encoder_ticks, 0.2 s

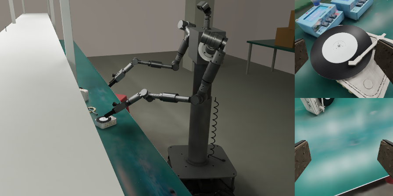R joints 114 -100 -66 -77 10 51 -5, 739 -414 118, 74 -1 -67, -2 -100 0, 78. L joints 64 116 -72 -65 38 40 -41, 711 183 81, 83 -9 -55, -25 -94 -22, 78. Torso joints 255. Base. Camera 541 1928 835, -5 -94 -34, -100 6 0
3346,907,1296,1172,2164,2626,1988,78,2774,3363,1228,1307,2485,2508,1586,78,255,0,0,2048

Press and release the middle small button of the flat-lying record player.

3346,907,1296,1172,2164,2626,1988,78,2768,3364,1228,1316,2488,2506,1580,78,255,0,0,2048
